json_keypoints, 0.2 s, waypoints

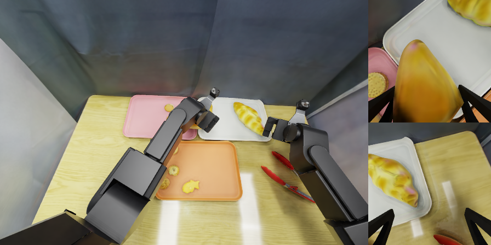R 487 -334 96, 55 -19 -81, -32 -95 0, 99. L 561 -63 63, 39 -33 -86, -69 -72 -3, 82. Base. Camera 215 25 615, 50 -2 -86, 0 -100 2
{"right": {"points": [420.4, -312.1, 193.2, 505.7, -278.0, 95.7, 467.5, -391.0, 95.7]}, "left": {"points": [514.6, -23.3, 166.2, 526.4, -100.0, 61.5, 596.3, -26.6, 64.7]}, "base": [0.0, 0.0, 0.000]}

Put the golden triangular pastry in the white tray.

{"right": {"points": [420.6, -312.2, 193.0, 506.0, -277.7, 95.5, 467.5, -391.3, 95.4]}, "left": {"points": [516.1, -60.6, 165.3, 526.5, -136.4, 60.8, 596.6, -68.8, 64.1]}, "base": [0.0, 0.0, -0.001]}
